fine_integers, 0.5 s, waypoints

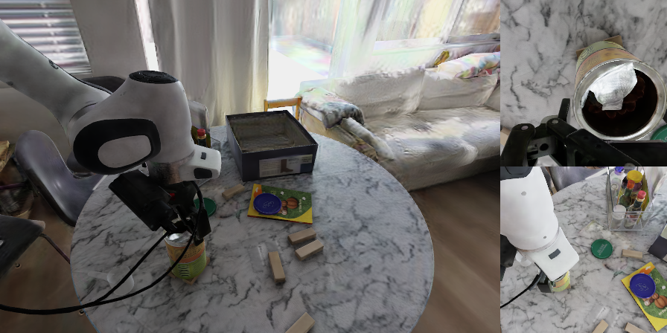R 495 -156 123, 1 0 -100, 15 99 0, 90. Camera 235 -503 592, 67 46 -58, 57 -82 1
49458,-15613,12335,2285,31259,-50,8960

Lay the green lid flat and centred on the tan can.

56493,-8230,15335,3650,31243,-33,8960
